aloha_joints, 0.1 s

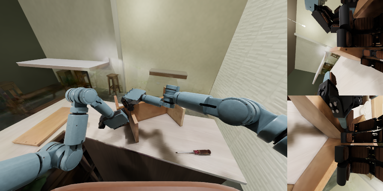R joints 1 111 109 20 -86 -30 53, 539 101 175, 0 2 -100, -85 -53 -1, 0, tips -73 -89 89, -67 -95 101, -41 -92 86, -14 -82 62, 5 -92 53. L joints -138 -103 -84 94 -9 -122 -36, 510 202 154, 91 41 11, 36 -60 -72, 96, tips -78 62 116, -95 167 113, -73 184 109, -12 82 60, 8 92 54. Torso joints 380. Base. Camera 50 1 561, 86 0 -50, 0 -100 0
[-2.416, -1.804, -1.465, 1.646, -0.152, -2.122, -0.637, 0.65, -0.078, 0.062, 0.116, -0.095, 0.167, 0.113, -0.073, 0.184, 0.109, -0.012, 0.082, 0.060, 0.008, 0.092, 0.054, 0.024, 1.941, 1.909, 0.354, -1.505, -0.530, 0.920, 0.00, -0.073, -0.089, 0.089, -0.067, -0.095, 0.101, -0.041, -0.092, 0.086, -0.014, -0.082, 0.062, 0.005, -0.092, 0.053, 0.380, 0.000, 0.000, 0.000]

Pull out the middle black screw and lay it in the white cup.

[-2.427, -1.801, -1.483, 1.621, -0.164, -2.127, -0.624, 0.62, -0.077, 0.064, 0.115, -0.094, 0.165, 0.114, -0.072, 0.182, 0.109, -0.012, 0.082, 0.060, 0.008, 0.092, 0.054, 0.024, 1.941, 1.909, 0.354, -1.505, -0.530, 0.920, 0.00, -0.072, -0.089, 0.090, -0.068, -0.096, 0.101, -0.041, -0.092, 0.086, -0.014, -0.081, 0.062, 0.005, -0.092, 0.053, 0.380, 0.000, 0.000, 0.000]
